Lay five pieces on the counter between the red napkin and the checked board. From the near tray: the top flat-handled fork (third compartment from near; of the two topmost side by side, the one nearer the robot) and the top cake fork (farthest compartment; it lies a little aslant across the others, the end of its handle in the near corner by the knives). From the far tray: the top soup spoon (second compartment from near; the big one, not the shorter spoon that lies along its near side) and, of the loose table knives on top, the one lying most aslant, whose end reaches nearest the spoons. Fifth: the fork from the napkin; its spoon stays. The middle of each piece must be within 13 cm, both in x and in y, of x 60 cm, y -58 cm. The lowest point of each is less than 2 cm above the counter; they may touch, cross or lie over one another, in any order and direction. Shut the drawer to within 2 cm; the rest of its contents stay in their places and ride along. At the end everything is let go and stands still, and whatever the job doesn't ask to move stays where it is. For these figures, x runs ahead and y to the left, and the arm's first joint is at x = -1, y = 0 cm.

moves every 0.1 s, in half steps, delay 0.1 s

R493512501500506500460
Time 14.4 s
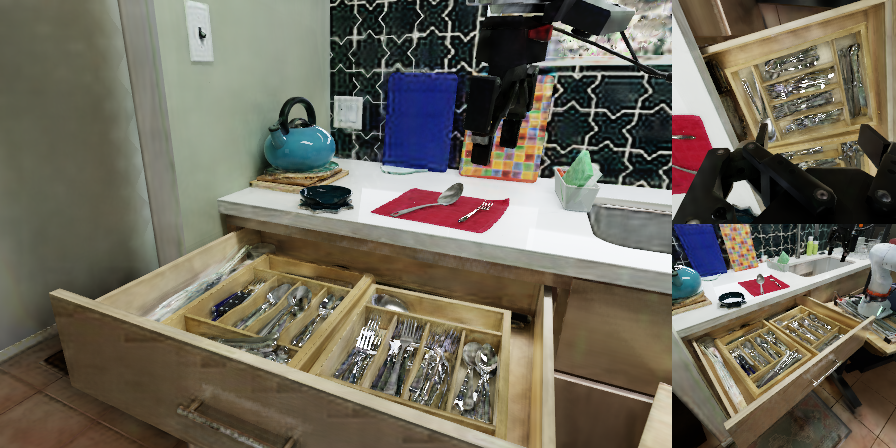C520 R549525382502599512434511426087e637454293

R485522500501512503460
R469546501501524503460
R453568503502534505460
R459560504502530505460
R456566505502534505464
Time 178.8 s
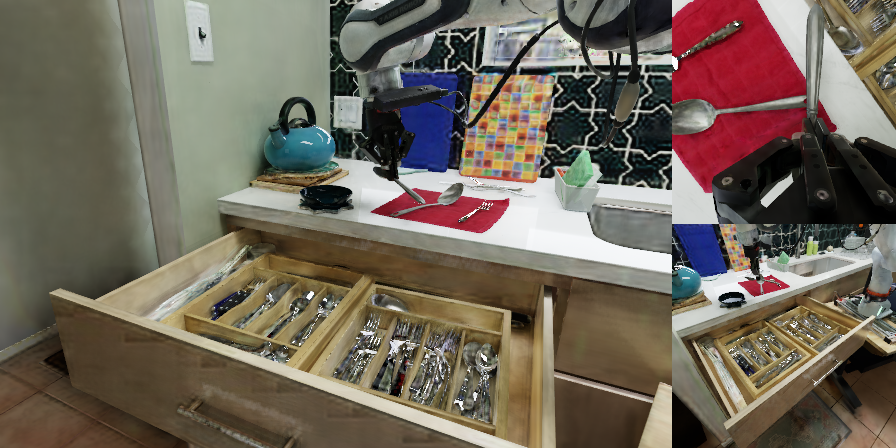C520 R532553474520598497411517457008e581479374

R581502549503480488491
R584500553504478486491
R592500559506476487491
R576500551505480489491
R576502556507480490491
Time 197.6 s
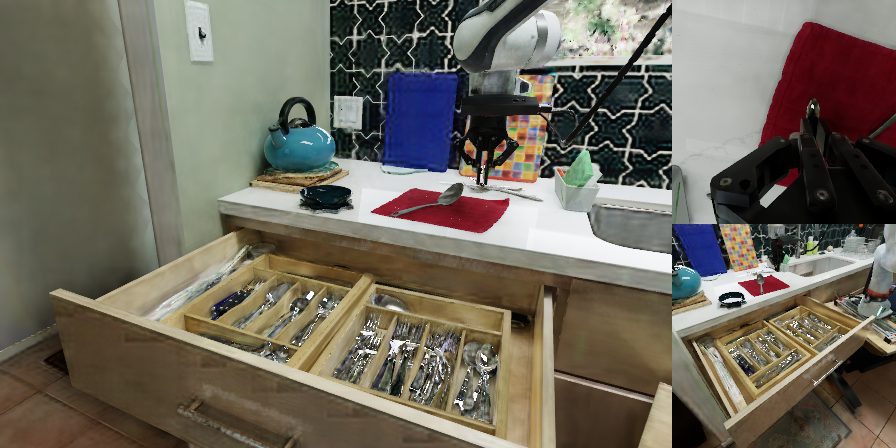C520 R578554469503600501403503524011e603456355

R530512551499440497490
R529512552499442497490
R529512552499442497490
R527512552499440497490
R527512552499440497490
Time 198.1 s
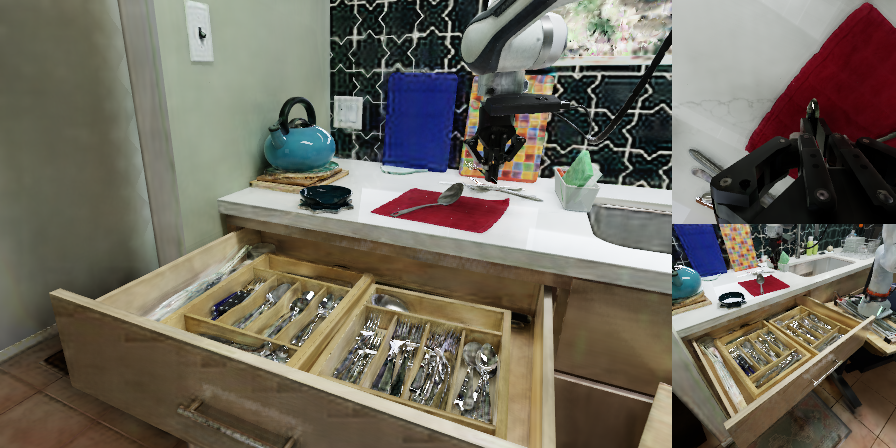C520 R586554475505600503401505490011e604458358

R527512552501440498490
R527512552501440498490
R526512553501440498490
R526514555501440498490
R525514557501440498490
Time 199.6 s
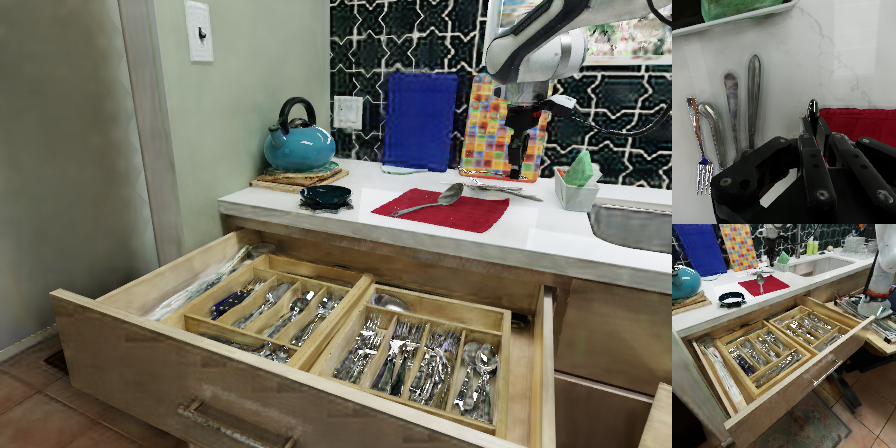C520 R608558495506600507447509415011e610467372

R503560552505492502490
R496554542505492502490
R494546537505492502490
R494536532505492502490
R495530531507494503490
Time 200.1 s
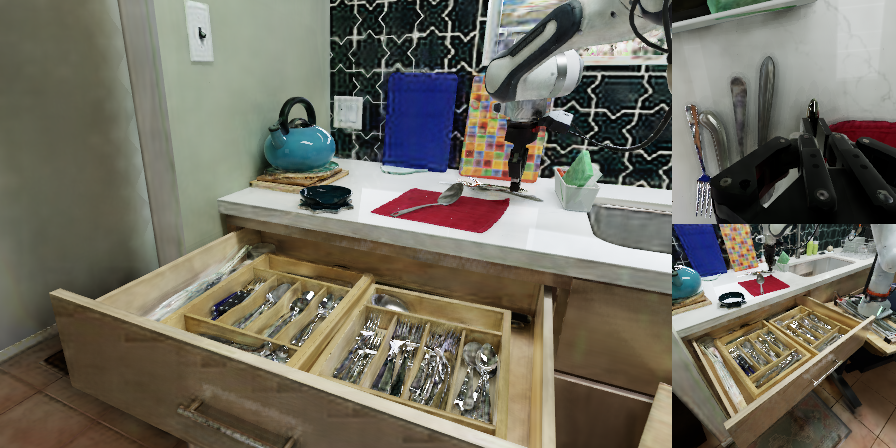C520 R611566499507600506448509415011e610472377

R496528529507494503490
R495530526505494504490
R494528524505494504490
R493530525505494504490
R491530525505494504490
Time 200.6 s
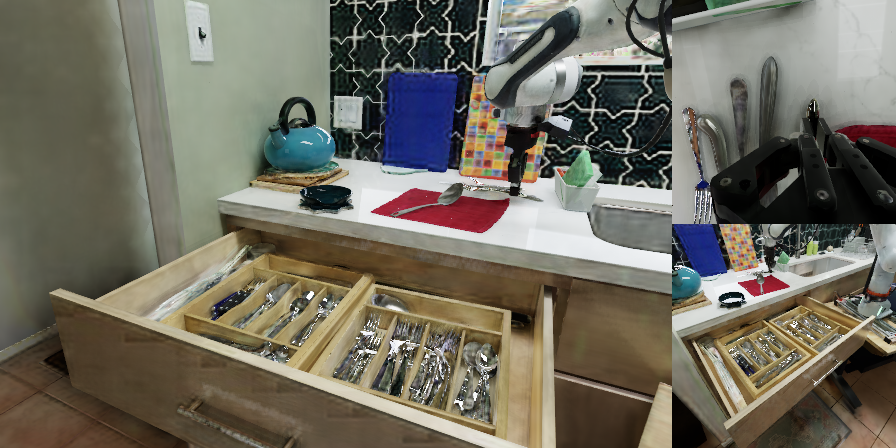C520 R611569500507600506448509415011e611473379

R491528525505494504490
R491524525506494505514
R491520525507494503509
R489516524506494505509
R490516522505494504500
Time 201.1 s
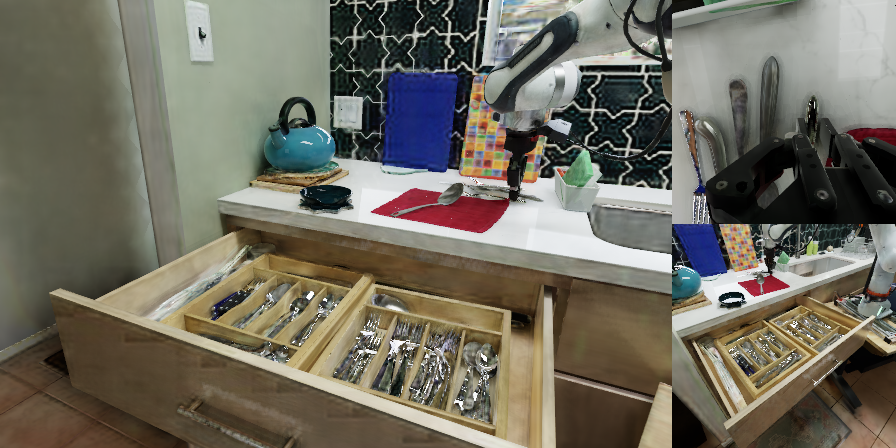C520 R612571500507600507448509415020e611474379

R491516520505494504500
R491516520505494504500
R492514518503494503500
R494512513
R496506509
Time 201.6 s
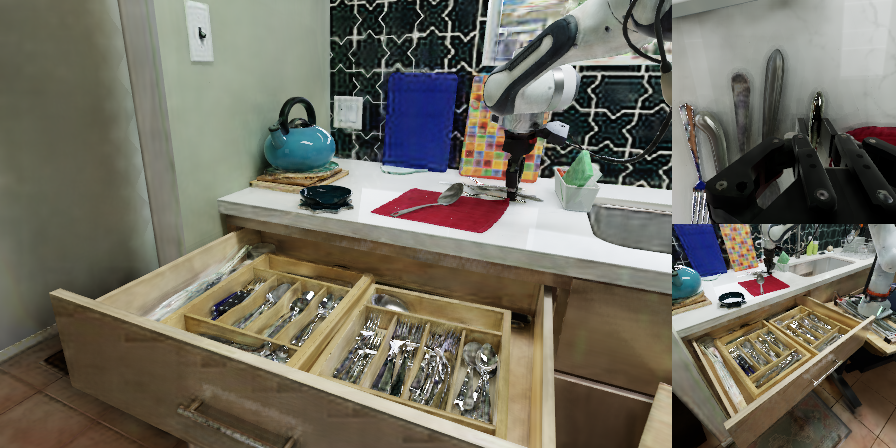C520 R611572502506599508450510414020e611475380

R496500505
R497498501
R496498498
R497498497
R497500497
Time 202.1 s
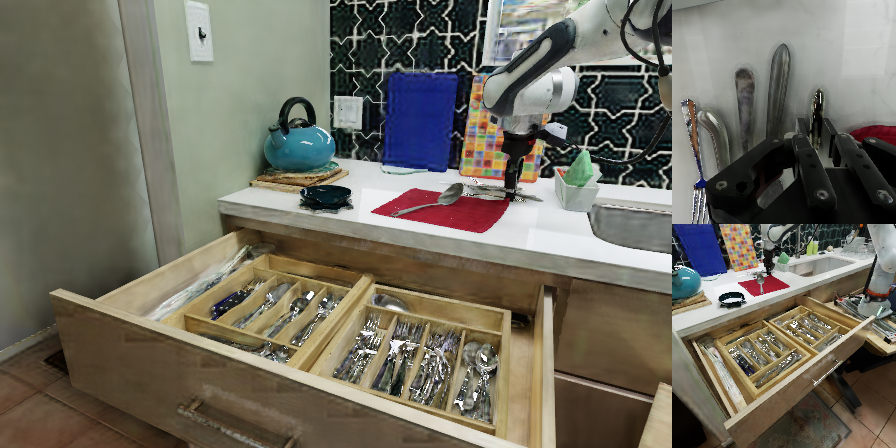C520 R611573503505599509451511413020e611476381

R498500495
R500500496
R500500496
R500500496
R500500496
R500500496
R500500496
R500500496
R500500496
R500500496
R500500496
R502500496
R502498496
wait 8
R499486497
R499474497
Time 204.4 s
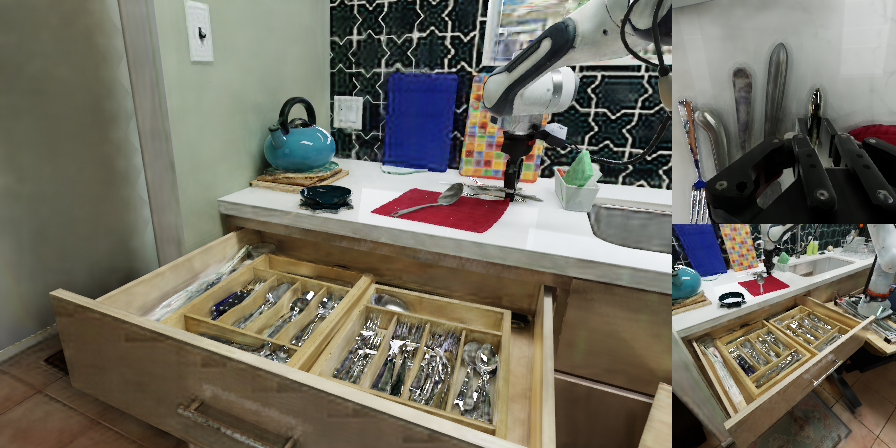C520 R610573503505600509451510414020e611476381

R498458495
R496446494
R488424484
R476408474
R460418456502502501479
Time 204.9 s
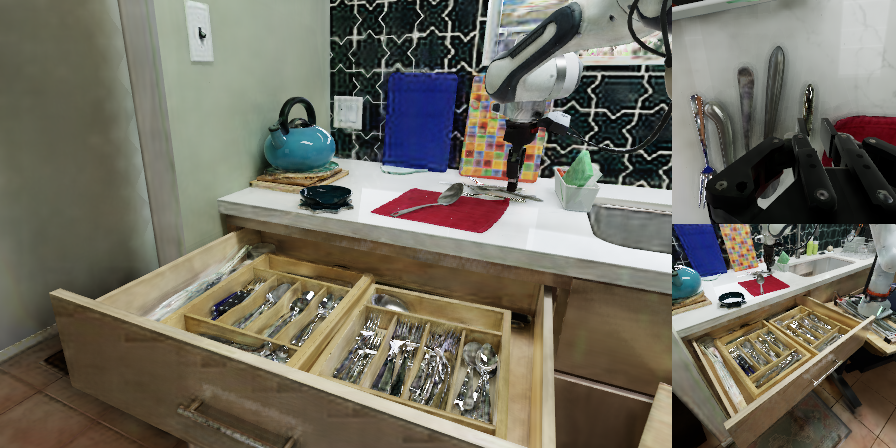C520 R610563501505600508451510413020e611472377

R447434441504504502479
R440454427504508502483
R454478440502508501493
R453492438506514501500
R452500437510520502500
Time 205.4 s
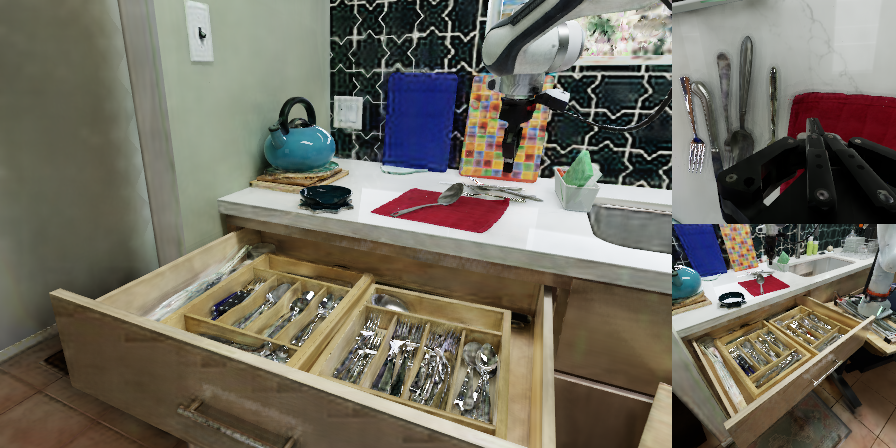C520 R601552492504600509450509414000e609464368

R443504431512524503500
R455504445513518501500
R452500441513520501500
R451498439514522502500
R446498434516524503500
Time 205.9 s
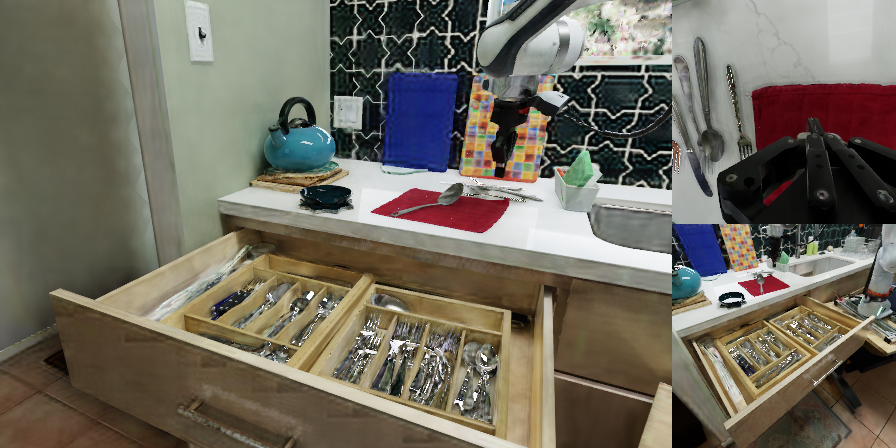C520 R592553480502599511441510420000e608457358

R457496448515518500500
R456494445515518500500
R455494443516520498500
R447494437518524499500
R458494451515518500500
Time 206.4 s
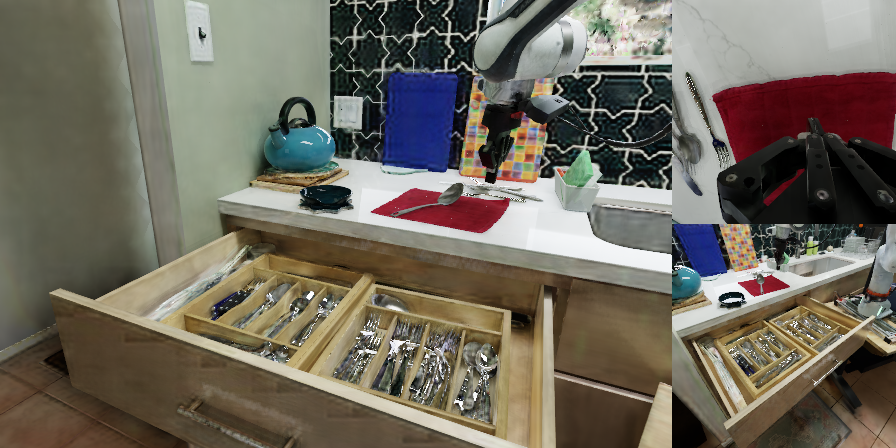C520 R582554469501599516432512428000e607452347

R456494447515518500500
R454492446515520500500
R447494441517524501500
R457492454515518500500
R454492451517518501500
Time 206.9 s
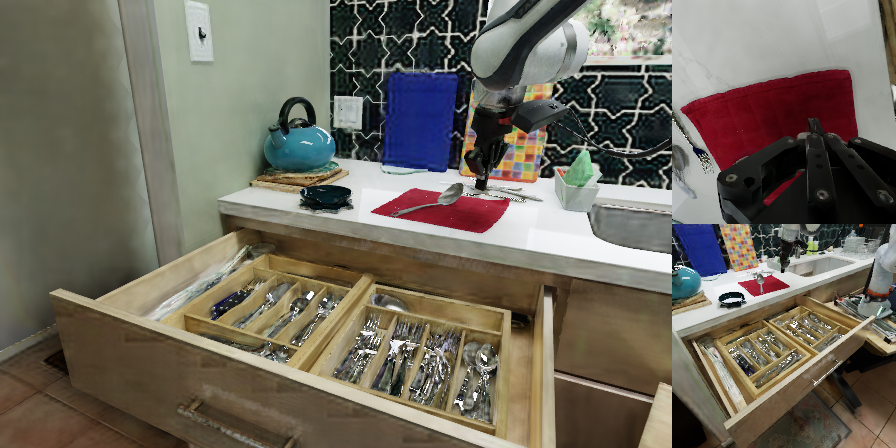C520 R573554457502598520424514437000e607449337

R452492450517520501500
R445494442519522502500
R453492457517518501500
R451492454517518501500
R450492451518520504500
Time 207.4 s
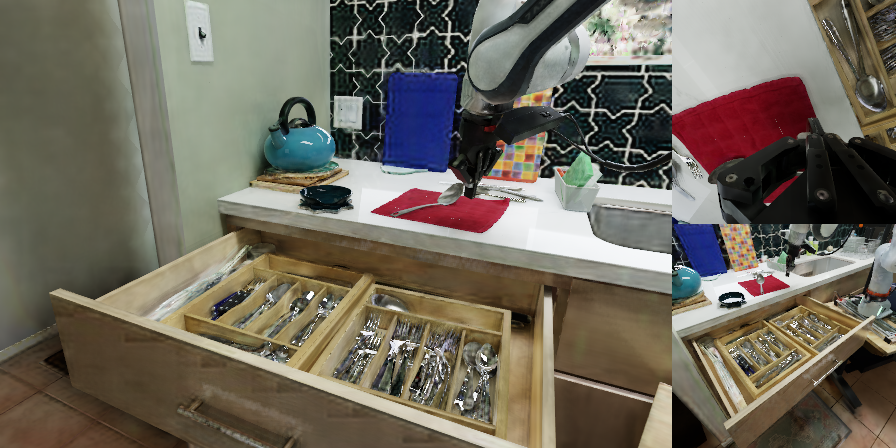C520 R564555445503597525417516446000e608448329

R441494445518522504500
R453492457516516503500
R450492456518516504500
R448492455518518504500
R439494446520522505500
